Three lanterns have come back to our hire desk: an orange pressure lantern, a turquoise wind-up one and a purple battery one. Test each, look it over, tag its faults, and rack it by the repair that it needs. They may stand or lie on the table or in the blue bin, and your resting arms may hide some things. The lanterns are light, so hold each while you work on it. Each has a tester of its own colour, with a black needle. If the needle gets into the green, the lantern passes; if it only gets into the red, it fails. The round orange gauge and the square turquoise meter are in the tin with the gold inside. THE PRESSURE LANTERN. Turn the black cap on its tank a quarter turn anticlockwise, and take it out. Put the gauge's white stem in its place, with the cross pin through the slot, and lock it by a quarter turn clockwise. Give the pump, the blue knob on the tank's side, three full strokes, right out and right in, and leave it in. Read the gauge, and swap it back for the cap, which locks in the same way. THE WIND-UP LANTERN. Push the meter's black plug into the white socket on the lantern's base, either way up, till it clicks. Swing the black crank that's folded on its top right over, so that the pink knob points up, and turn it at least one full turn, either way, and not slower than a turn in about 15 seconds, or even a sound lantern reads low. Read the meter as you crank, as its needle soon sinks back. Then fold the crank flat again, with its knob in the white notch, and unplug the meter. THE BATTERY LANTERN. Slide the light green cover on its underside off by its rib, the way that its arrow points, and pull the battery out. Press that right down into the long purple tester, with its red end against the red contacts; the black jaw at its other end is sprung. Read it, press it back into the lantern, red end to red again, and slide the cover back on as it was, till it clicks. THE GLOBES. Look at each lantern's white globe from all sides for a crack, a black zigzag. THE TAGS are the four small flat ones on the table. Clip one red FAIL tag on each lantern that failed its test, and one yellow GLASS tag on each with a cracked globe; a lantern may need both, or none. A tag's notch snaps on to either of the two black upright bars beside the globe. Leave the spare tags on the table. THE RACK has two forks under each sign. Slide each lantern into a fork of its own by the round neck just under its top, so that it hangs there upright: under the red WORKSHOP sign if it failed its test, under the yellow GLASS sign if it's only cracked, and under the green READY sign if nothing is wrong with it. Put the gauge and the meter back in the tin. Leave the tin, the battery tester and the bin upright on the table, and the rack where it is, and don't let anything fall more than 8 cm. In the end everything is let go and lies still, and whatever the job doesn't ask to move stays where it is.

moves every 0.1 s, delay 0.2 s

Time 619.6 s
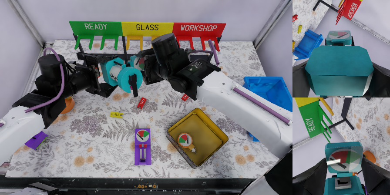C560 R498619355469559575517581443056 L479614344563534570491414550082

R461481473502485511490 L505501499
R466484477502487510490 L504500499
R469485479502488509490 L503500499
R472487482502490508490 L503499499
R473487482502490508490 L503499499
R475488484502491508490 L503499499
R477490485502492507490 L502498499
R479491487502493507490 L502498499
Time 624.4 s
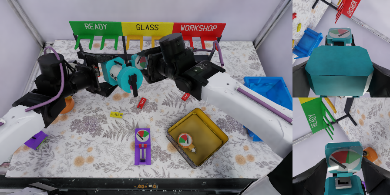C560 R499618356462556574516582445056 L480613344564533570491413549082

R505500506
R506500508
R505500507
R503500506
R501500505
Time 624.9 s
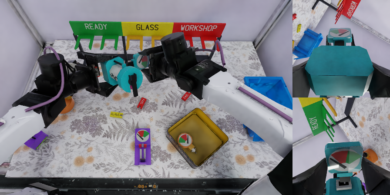C560 R502618358464556575514582445056 L480613344563533570491413549082

R501500506500497500490
R501500506500497500490
R499500505500497500490
R496502503500496500490
R495503501500496500490
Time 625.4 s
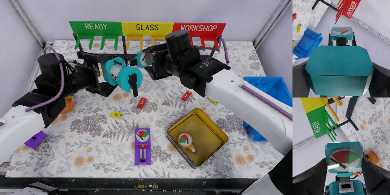C560 R504617359465556575514583445056 L480613344563533570491413549082

R495503501499496500490
R495503502499497500490
R496503502
R497505502
R498507501
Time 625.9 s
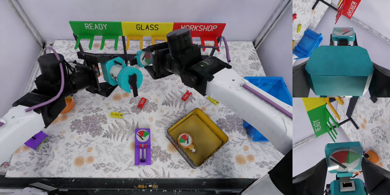C560 R503617359463555575514583446056 L480613344563533570491413549082

R499505500
R500502500
hold
hold
hold
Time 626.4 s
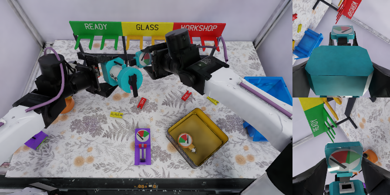C560 R502618360462556573516582445056 L480613344563533570491414549082

R497499497
R494500495501501501490
R492500494
R494500496
R493500494
R492500493
R492500492
R492500492500503501490
R494500493500503501490
R497500495500503501490
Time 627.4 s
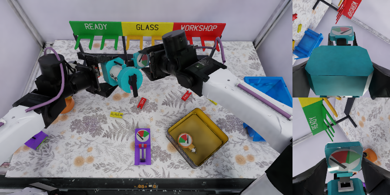C560 R500618358462556573516582445056 L480613344563533570491414549082

R499500496500503501490
R500500497500503501490
R500500497
R500500497
R500500497
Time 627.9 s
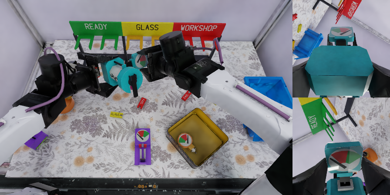C560 R499618357462556574516582445056 L480613344563533570491414549082

R500500497
R501499497
R501497498 L500497500
R501496499 L500497500
R501494500 L501497500
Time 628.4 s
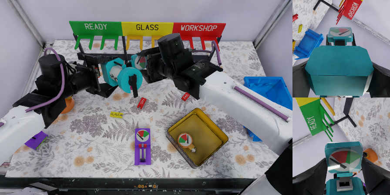C560 R499620357463557574515582444056 L480614344563534570491414550082

R500494500 L501497500
R500495500 L501497500
R500497500 L501497500
L501497500
L500497500
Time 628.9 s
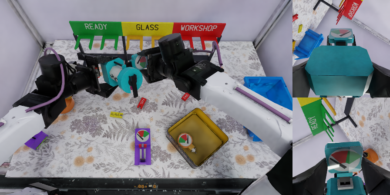C560 R499619357464556574514582445056 L480614344563534570491414550082

L500497500
R503500503 L500497500
R505500506 L500497500
R507500508 L500498500
R505500506 L500498501
R506500507 L500498501
R506500508 L500498501
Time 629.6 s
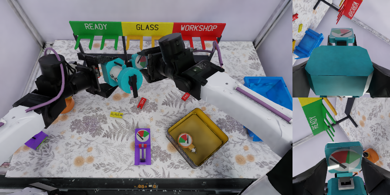C560 R499618357464556574514582445056 L480614344563534570491414550082

R506501509 L500498501
R506500509 L500498501
R503500507 L500498501
R501501505 L500498501
R499500504 L500498501
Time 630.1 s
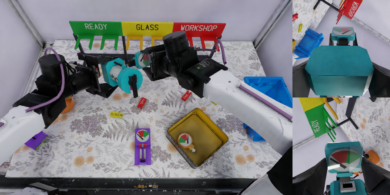C560 R502618359464556575513582445056 L480614344563534570491414550082

R499500504 L500498501
R499501504 L500498500
R499500504 L500498500
R499500504 L500498500
R499501504 L500498500
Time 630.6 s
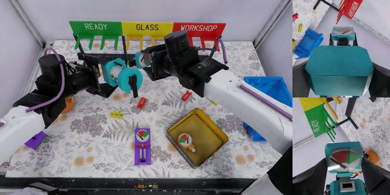C560 R502618359463556574514582445056 L480614344563534570491414550082

R498503503 L500498500
R499506502 L500498500
R499506501 L500498501
R500503500
hold
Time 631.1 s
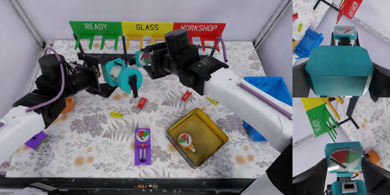C560 R502618360462556574514583445056 L480614344563534570491414550082

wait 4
R498500496
R496499494
R494499492
R494500492
R492500490
R491500488
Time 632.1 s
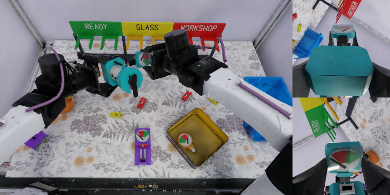C560 R502618360463556574514582445056 L480613344564533570491414549082

R494499489
R497500492
R500500494
R501500495
R501499494
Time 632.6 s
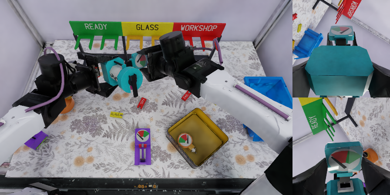C560 R499618358462556574516582446056 L480613344564533570491414549082

R500500494
R501500494
R501499495
R501495497
R501494498
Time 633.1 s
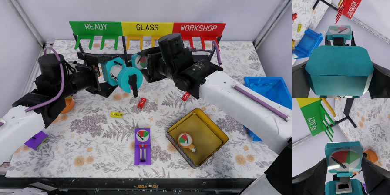C560 R499620357464557574515582445056 L480613344564533570491414549082

R500496499
hold
hold
R500503501
R500503501
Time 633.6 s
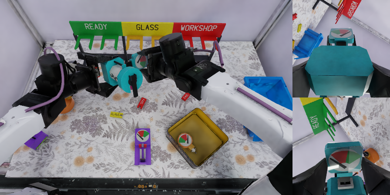C560 R499618356463555575514583446056 L480613344564533570491414549082

R500503501
R500503501
R500502501
R500502501
R500502500
R500502501
R500502501
R500502500
R500502501
R500502501
hold
R499502500
R497502499
R497502499
R498502499
R498502499
R498502499
R498502499
R498502499
R498502499
R498502499
R499502500
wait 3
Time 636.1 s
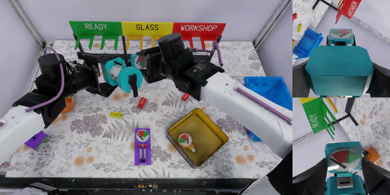C560 R498618356463556574514583445056 L480613344564533570491414549082

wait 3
R500498500
R500498500
R500498500
R500497500
R499497500
R499497500
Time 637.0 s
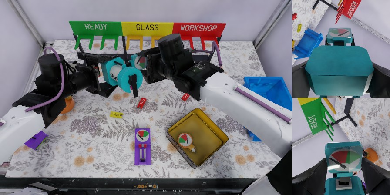C560 R499619356463556574514582445056 L480613344564533570491414549082

R499497501
R499497500
R499497500
R499497500
R499497500
R500498500
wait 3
R498500498500499500490
R495500496500498500490
R496500496
R495500496
R496500497
R497500497
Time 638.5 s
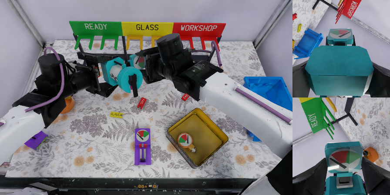C560 R498618356463556574515582445056 L480613344564533570491414549082

R497500497
R495499496
R493499495500500500490
R493499495
R493498495
R493499495
R493499495
R493499495
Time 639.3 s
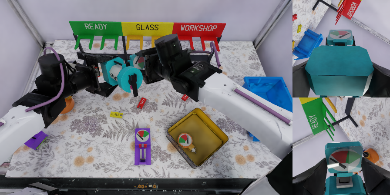C560 R498618355465556575514583445056 L480613344563533570491413549082

R493499495
R494499495
R494499496
R495499496
R495499496
R496499497
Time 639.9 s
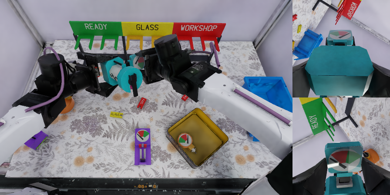C560 R497618355465556575514583445056 L480613344563533570491414549082

R496499497
R496499497
R498500499
R506501504
R507502505
R507501505
R506502504
R506502504
R504502503
R504501502
R504501502
R503502502
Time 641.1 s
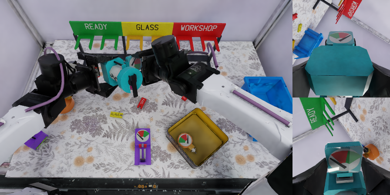C560 R494617353462556574515583445056 L480613344564533570491414550082

R503501502
R503501501
R499500499
R495499496
R490497493500499501490 L500500500
R485495489500497502490 L501501500
R482492487500496503490 L502502499
R477490484500494504490 L503502499
R474488481500493505490 L503503499
R471486479500491506490 L504503499500501500490
R471487479500491506490 L504504498
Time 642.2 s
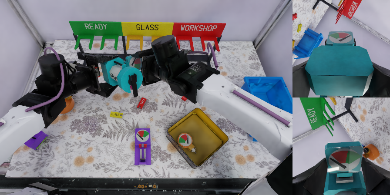C560 R494617353462555574515583446056 L480613344563533570491414550082

R472487479500491506490 L504504498
R477490483500493505490 L503503499
R481492486500495504490 L502502499
R484493488500496503490 L502502499
R484494489500497503490 L501502499
R486495490500498502490 L501502499500500500490
R489496492 L501501499
R491497493500499501490
R493498494500500501490 L500501499
R495499496500501500490 L500500499
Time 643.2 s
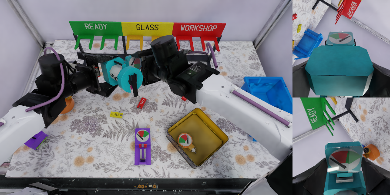C560 R494617353462555574515583446056 L480613344563533570490414549082

R494499495
R494499495
R494499495
R494499495
R494499495
R495499496
R495499496
R495499496
R495499496
R495499496
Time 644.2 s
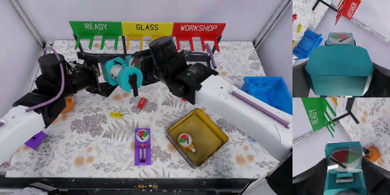C560 R494617353464555576514583446056 L480613344563533570490414549082

R496500497
R496499497
R496499497
R496499497
R496499497
R496499497
R496499497
R496500498
R496499498
hold
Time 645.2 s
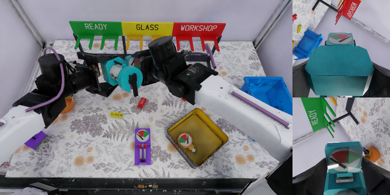C560 R493617353464555575514583446056 L480613344563533570490414549082

hold
hold
R500500500500499500518
R500500500500499500518
R500500500500499500517
R507501506501503499500 L498501501
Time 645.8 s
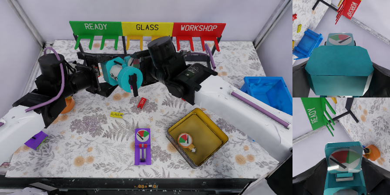C560 R492616352462555574514583446064 L480613344564533570491414550082

R515502513501507498500 L495501503
R515502513502507497500 L495501504500497500490
R514502512502506498500 L495501504500497500490
R518494499502505498500 L495501503
R520485485501503499500 L495501503
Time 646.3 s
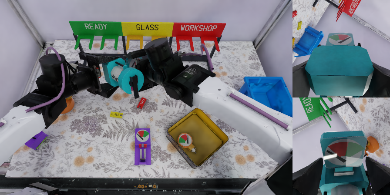C560 R489616349458555572515582445073 L481613343565533568491414550082

R516485479 L496500503
R521479470504498502500 L497499503
R525477467506496505500 L498499502
R528478464508494506500
R517480473507494506500
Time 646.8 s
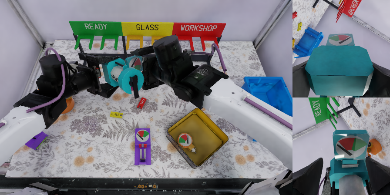C560 R496611347460553575513584448073 L481614343564533569491414550082

R512482480512493501500
R508490484516492495500
R507502486518492488500 L496507502497499502490
R507502489521493484500 L492514504494497504490
R505499494523495482494 L486525507489496507490
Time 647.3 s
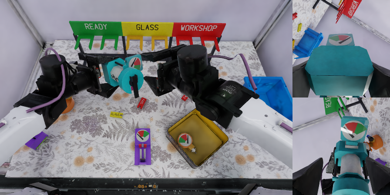C560 R503604339456542579514590460073 L481614344564533570491414550082

R505500497523497480494 L482536508485495510490
R502503495523497479492 L480544510482495512490
R500505492522496479500 L480548512480495514490
R499506488523496479492 L487536510484497511490
R498506486524496480494 L492522506490499508490
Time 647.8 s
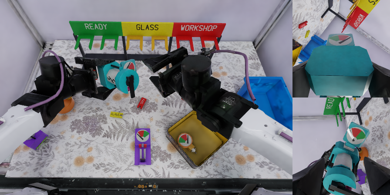C560 R506606338460532586536592482066 L475622345557545569493419558082

R496506481525495481491 L498510503495501505490
R495506479526495482494 L500503503497502503490
R493506476526494483489 L501501504498502502490
R492505474527494485493 L501501504498502502490
R490505470528493486488 L501501503
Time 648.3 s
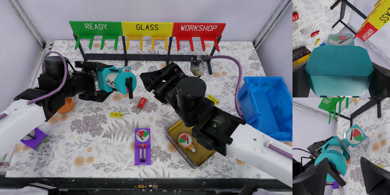C560 R504612333460520590558581508054 L472629346551555566496425566082

R489505467528493488492 L501503501
R492499475522495492494 L501504499
R493496478521497495500 L501503499
R494497481518498496500
R494506479516497495500 L501498500
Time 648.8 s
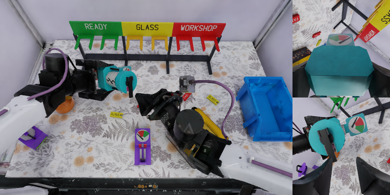C560 R500616323454503589569564534041 L472629347551557565498426567082

R493512480513497494500 L501497500
R496509486510498496500 L501497500
R495506490508498497500 L501498500
R493506493507498497500
R491508493507497496500 L501498500
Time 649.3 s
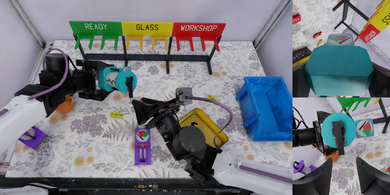C560 R497616319452490587571554545041 L472629347551557564498426567082

R489512492507497495500
R489511492507497495500
R489510491506496496500
R493508492504497497500
R495506492503497498500
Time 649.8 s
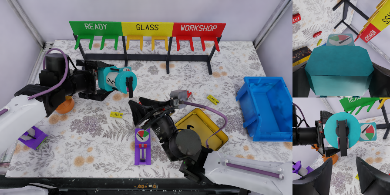C560 R495617319451484586572548550041 L472629347551557564498426567082

R496505492502497498500
R496507491501497498500
R496509492500496498500
R496510492499496498500
R497510493499497497500
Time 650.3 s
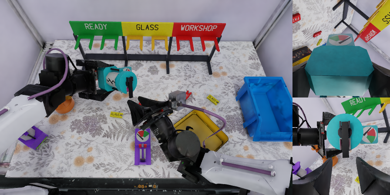C560 R494616319451481585572546552041 L472629347552557564498426567082

R498509495499498498500
R498506496
R499503498
hold
hold
